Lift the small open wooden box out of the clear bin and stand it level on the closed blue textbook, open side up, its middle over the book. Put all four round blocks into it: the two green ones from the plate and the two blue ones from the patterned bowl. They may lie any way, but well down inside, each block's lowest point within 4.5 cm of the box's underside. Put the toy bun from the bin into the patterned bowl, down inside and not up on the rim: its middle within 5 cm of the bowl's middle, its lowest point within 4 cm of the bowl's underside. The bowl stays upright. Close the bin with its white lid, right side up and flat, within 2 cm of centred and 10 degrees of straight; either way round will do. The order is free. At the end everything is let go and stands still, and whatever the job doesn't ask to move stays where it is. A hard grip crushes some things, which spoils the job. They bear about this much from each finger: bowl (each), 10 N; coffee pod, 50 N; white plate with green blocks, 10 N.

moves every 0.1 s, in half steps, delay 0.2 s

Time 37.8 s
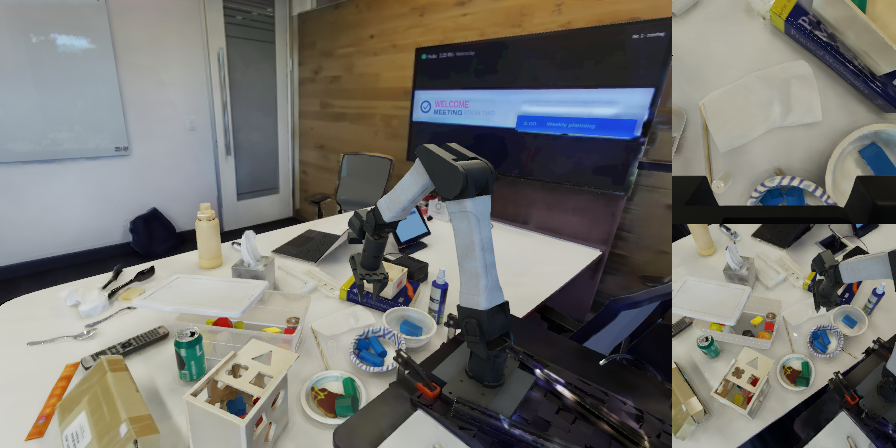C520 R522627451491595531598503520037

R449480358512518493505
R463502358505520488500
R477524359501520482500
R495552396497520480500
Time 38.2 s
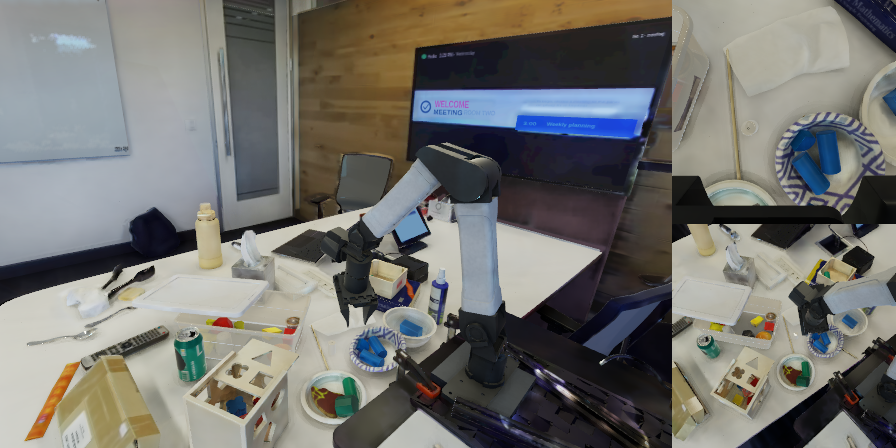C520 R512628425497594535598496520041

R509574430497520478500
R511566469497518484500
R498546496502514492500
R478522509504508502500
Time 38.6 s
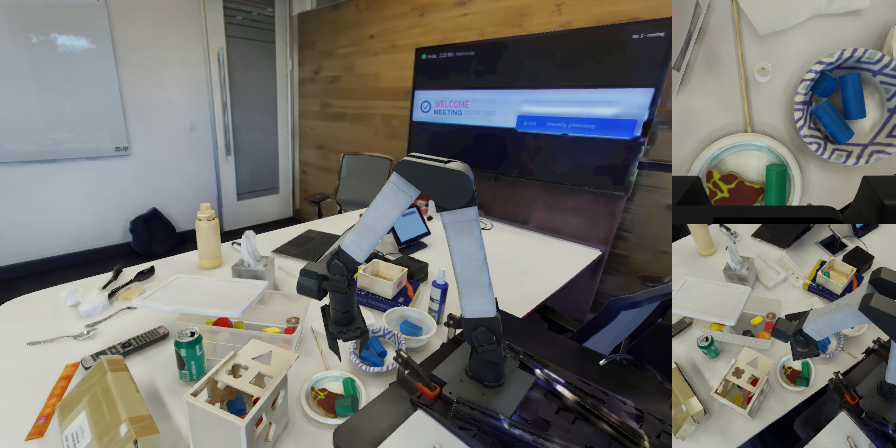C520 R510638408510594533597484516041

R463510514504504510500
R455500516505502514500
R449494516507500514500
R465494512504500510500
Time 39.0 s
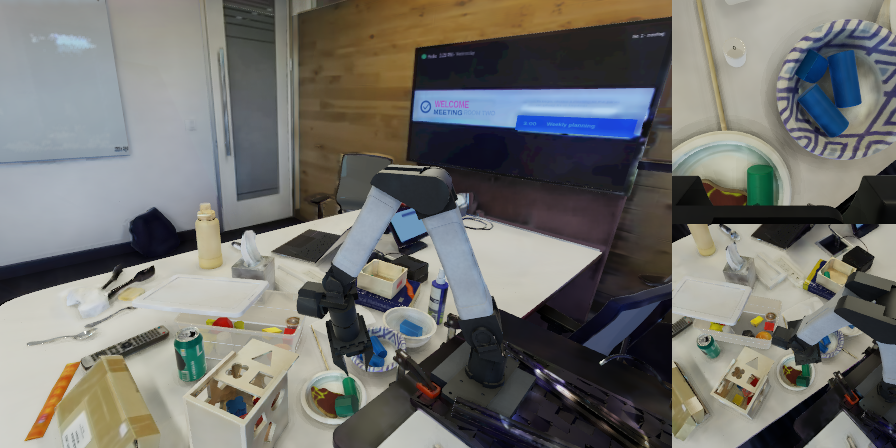C520 R513645407517593531597478512041

R480494505502500506500
R484492503
R484492503
R482492503502500506500
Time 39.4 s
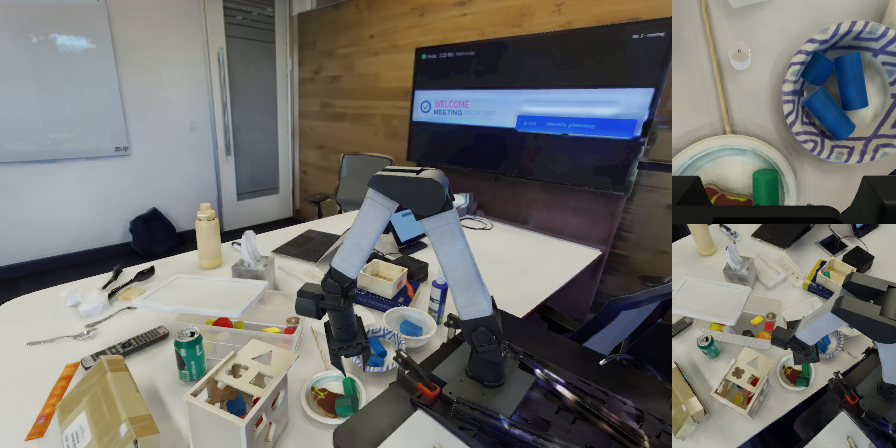C520 R512646407516593532597479511041

R484492503
R484492503
R484492503
R486492503
R486492505
R486492505
R488492505
R488492505
R488492505
R490492504
R492494504
R496496502
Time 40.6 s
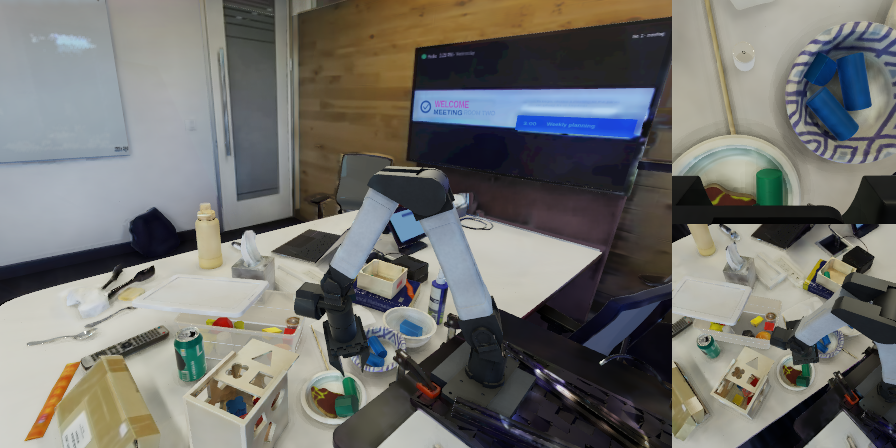C520 R511646407516593532597480511041

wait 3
R500510498
R498522494502502500500
R500536492
R503548488
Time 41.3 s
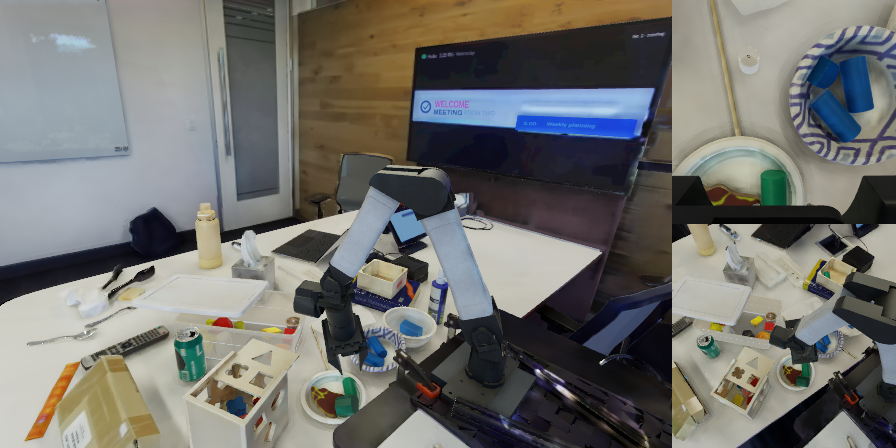C520 R510645408514593533598482511041

R513558487500502494500
R520560489498504492500
R520556491498502494500
R522554493498502494500
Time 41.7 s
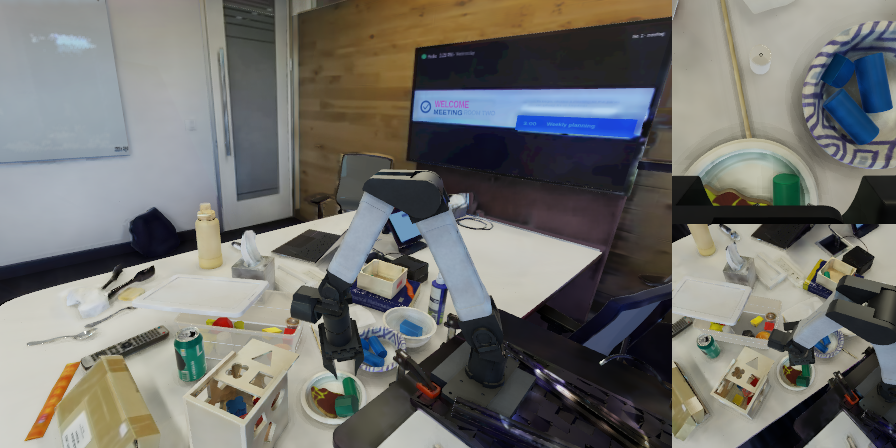C520 R507649407511593535598484510041

R522550491498502494500
R528546491498502492500
R529542489498500490500
R531538488498500490500
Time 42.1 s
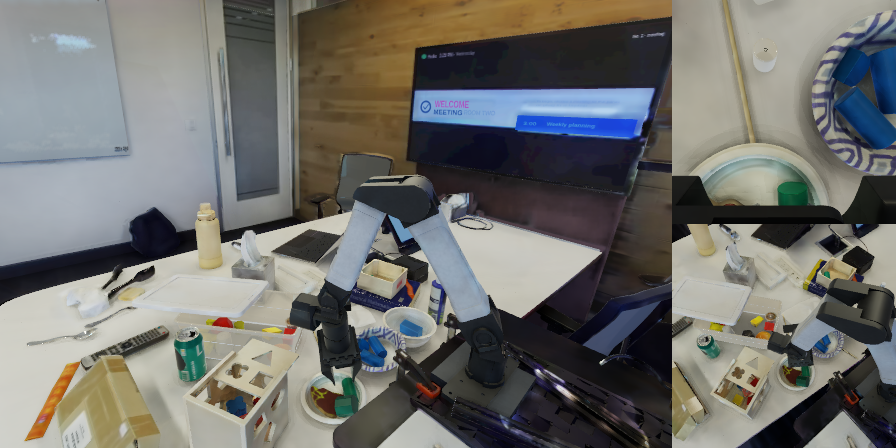C520 R506653408510593535599486509041

R531534488496500490500
R531530486496500490500
R531528486495500488493
R533528486495500488493
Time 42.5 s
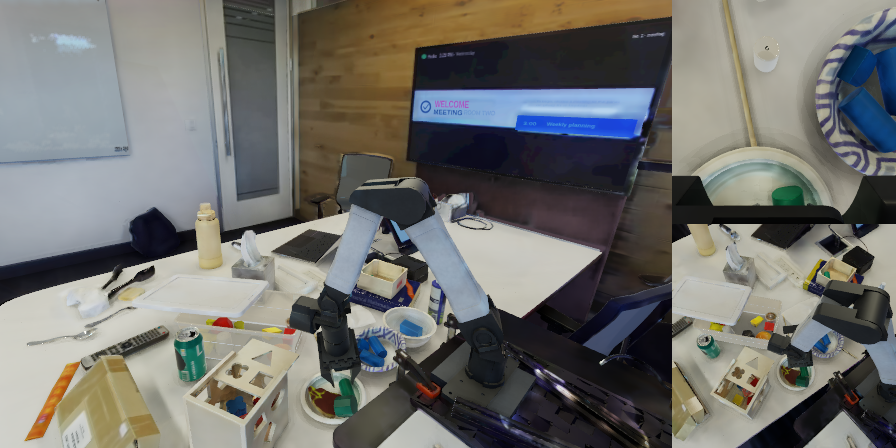C520 R506655408510593536599486509041

R533526486495500488487
R531524484496500490487
R525514489496500492493
R525512489496500492487
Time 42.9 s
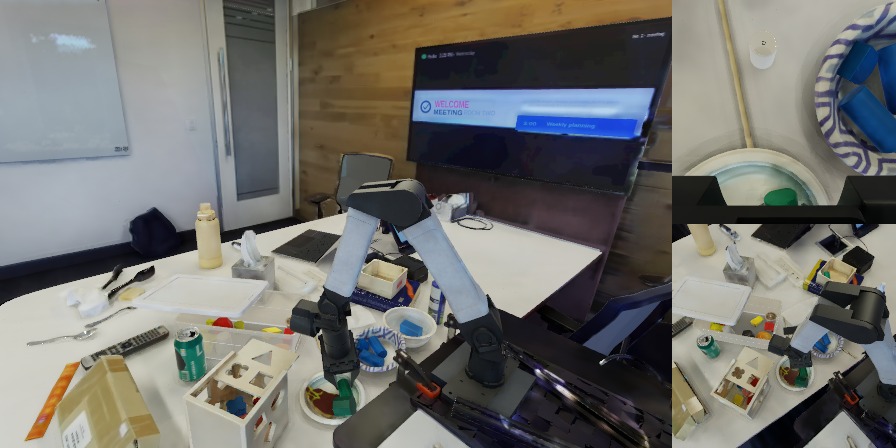C520 R507657408511593536598485509030

R525512489496500492493
R525512489496500492493
R525510489496500492493
R525510489496500492490
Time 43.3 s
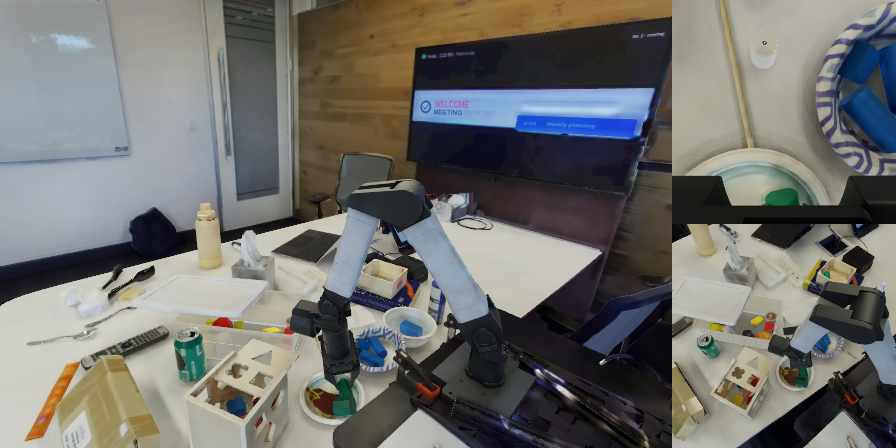C520 R507657408511593536598485509028

R525510489496500492490
R525510489496500492490
R525510489496500492490
R525510489496500492490
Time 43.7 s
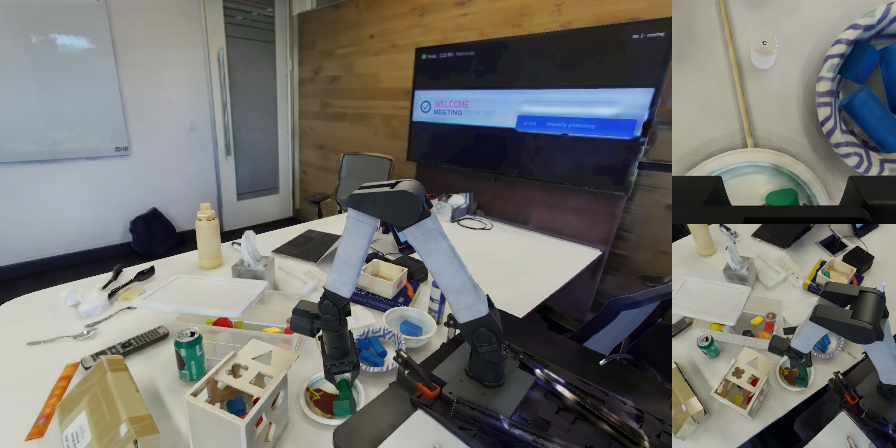C520 R507657408511593536598485509027

R525510489496502492490
R525510489496502492490
R525510489496500492490
R525510489496500492490
R525510489496502492490
R525510489494502492490
R525510489494502492490
R508488496498500498490
R492464502500500506490
R484442505502500508490
R478422509505500512490
R476390509505500516490
R484368507505500516490
R499360518505500514490
R511362529504500510490
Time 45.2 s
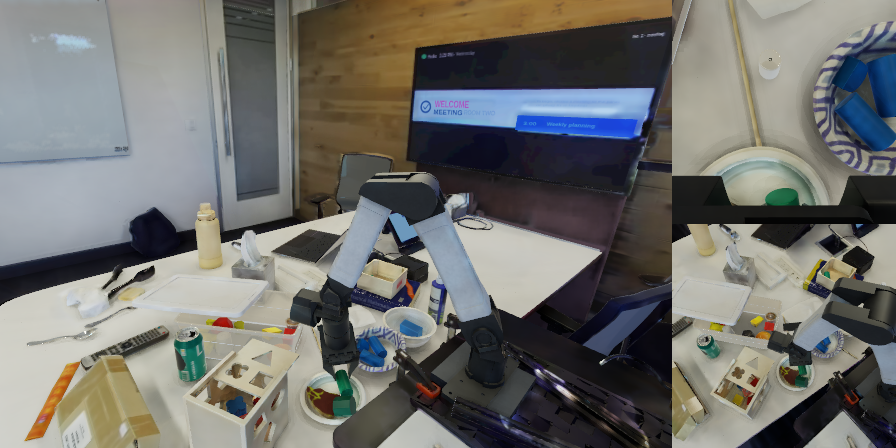C520 R504648408506592538599490509027

R524386575506498506490
R532402621510496502490
R547440654508492494490
R552462666506486490490
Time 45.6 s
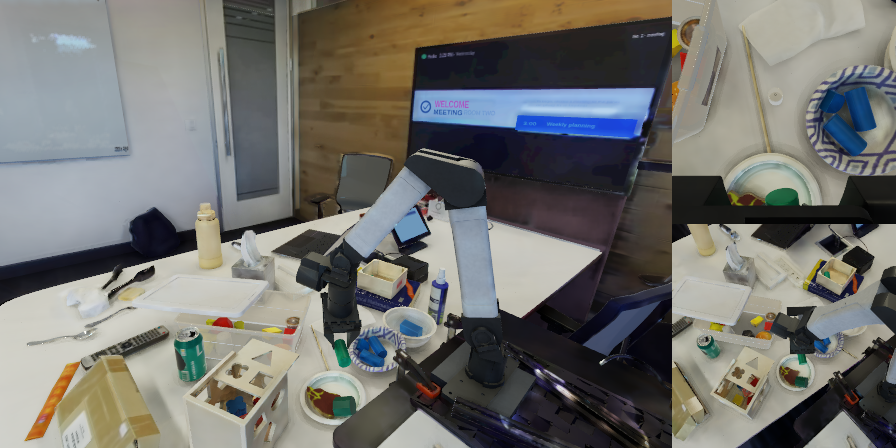C520 R505631415500591541600497506027

R550470670506480492490
R546474674506476494490
R539468678510474498490
R535460685512474499490
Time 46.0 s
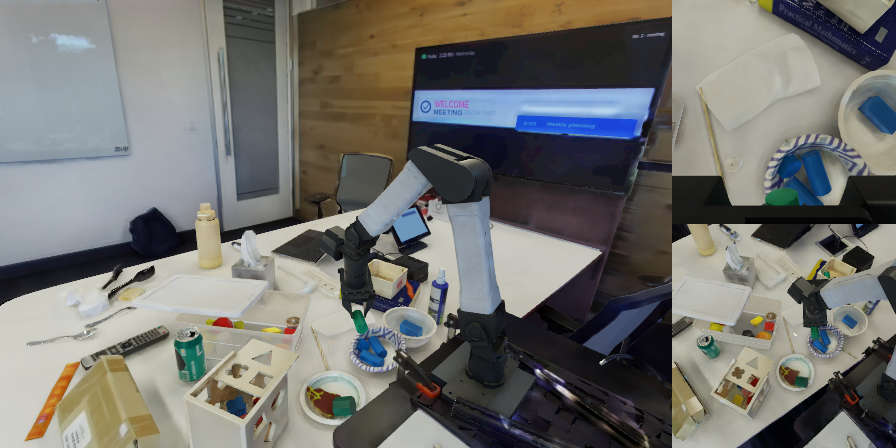C520 R517629440508590542599490503027

R533458687514474499490
R537460686514476499490
R543462682512478497490
R547462680512478497490
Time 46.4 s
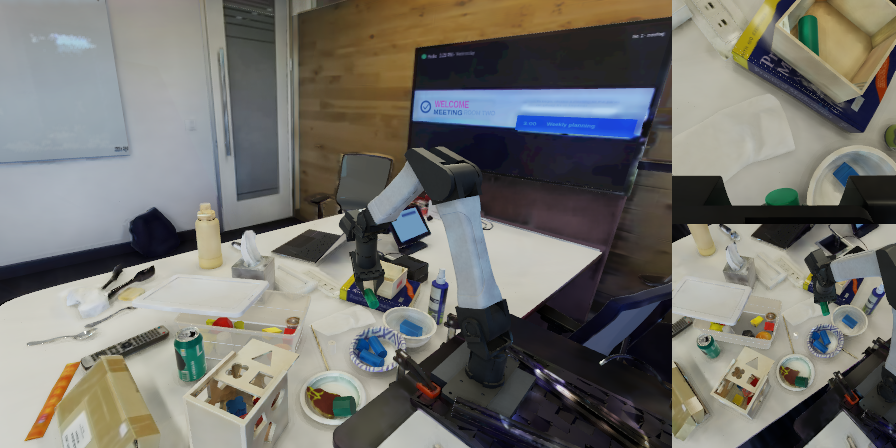C520 R526627467508589545599487507027

R550460676510478496490
R554462664506480494490
R555466644502482494490
R552472626498482492490
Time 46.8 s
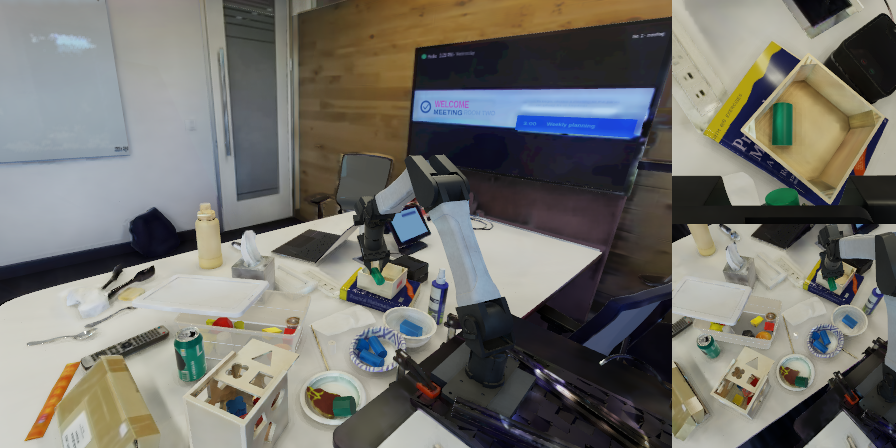C520 R534625498507585552598486510027

R540494582494484492490
R530514551490486494490
R520556499482486493490
R515586473476488493490
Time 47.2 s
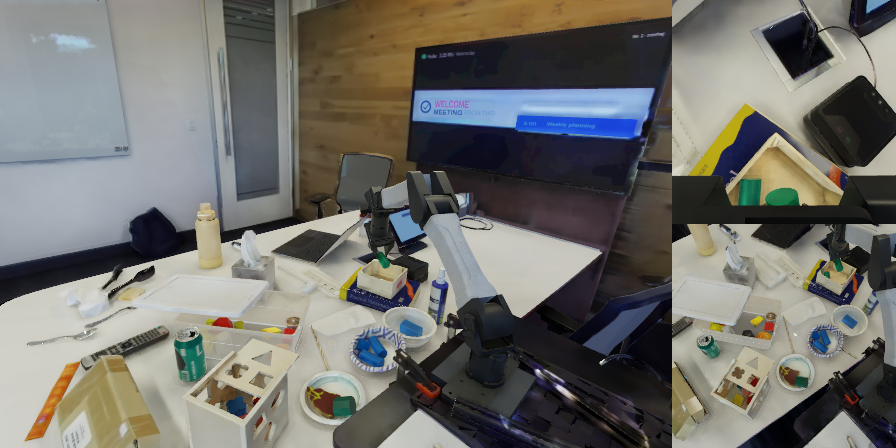C520 R542624521508582556598483512027

R509578470480490495490
R507562478484492497490
R505538488492494500490
R502518498496494502490
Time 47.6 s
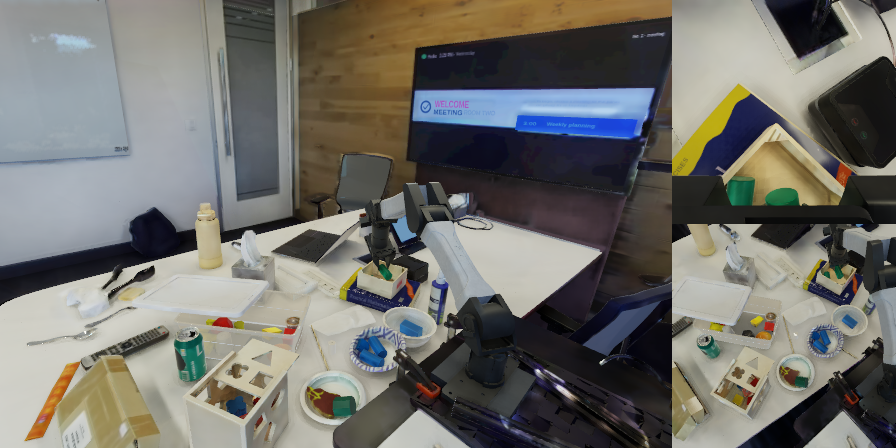C520 R544637519509587549597481517027

R500502506
R498498510502494502490
R501494512502494502514
R501490514504494502511
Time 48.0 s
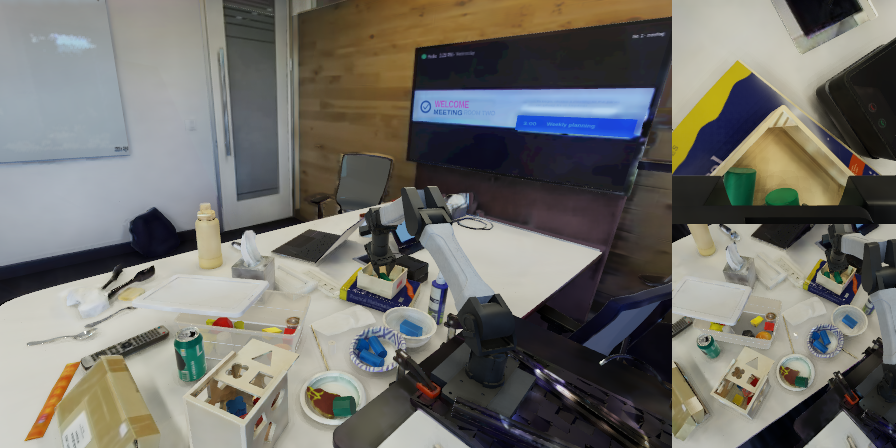C520 R544642516509589545597481518027

R499488514504496502508
R499486514504496502500
R499486514504496502500
R499486514504496502500
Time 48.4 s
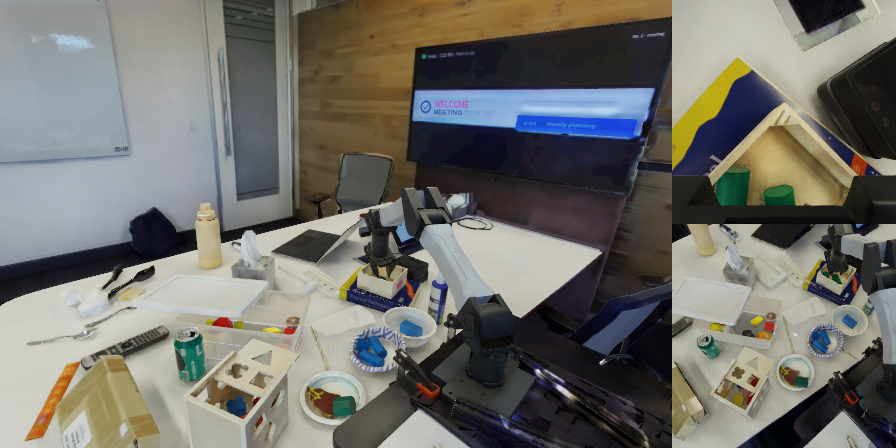C520 R544643516509589545596481518035

R499486514504496502500
R501488512
R500490510
R502494506
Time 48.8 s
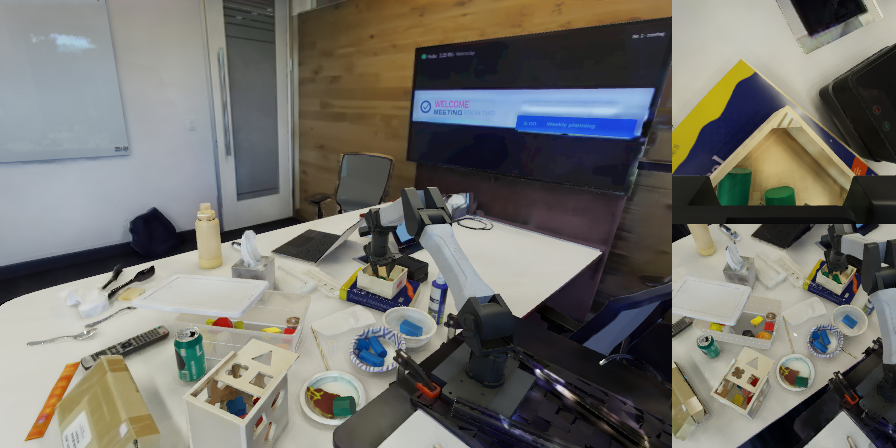C520 R544642517508589545596481520035

R502496504
hold
hold
hold
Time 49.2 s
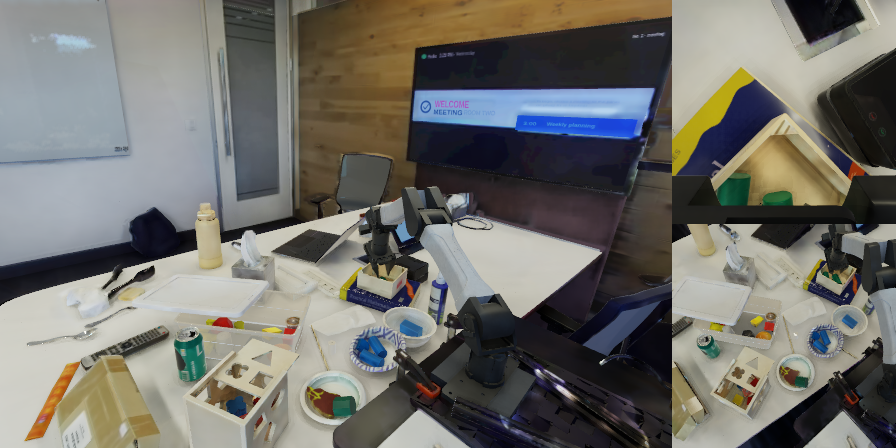C520 R544641518507588546596481520035

hold
R498444508508500504500
R497388518518500505500
R497356512520500505500
R496326504520500507500
R493342470514492507500
R489382428504486508500
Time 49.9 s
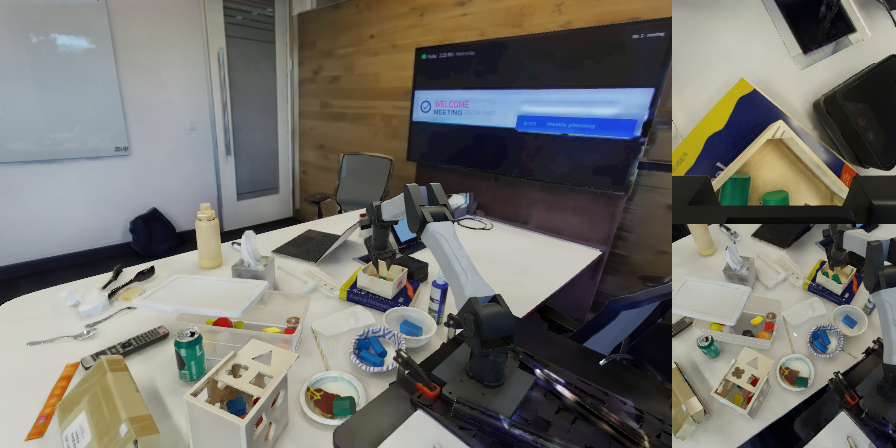C520 R543634520506586550596482519035

R480448373492474508500
R465490348489464513500
R454508334487458515500
R438502339491452518500
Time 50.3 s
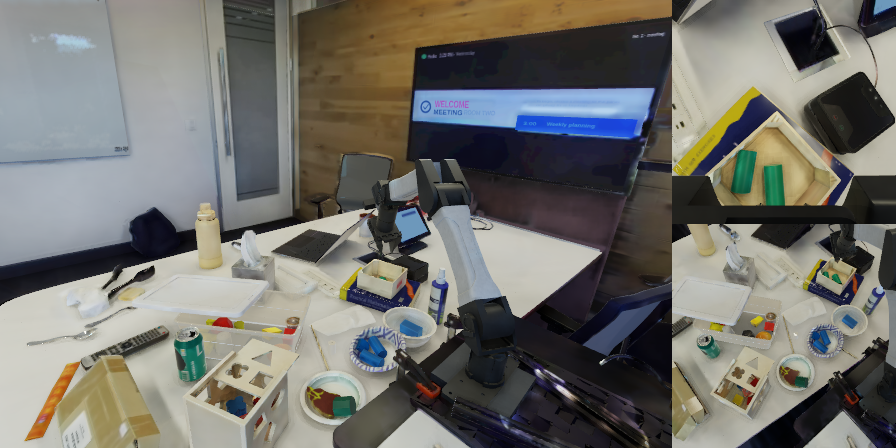C520 R544618509500585552596485524035

R433490347497450522500
R433486349499450524500
R439488349499452524500
R441494345497452524500
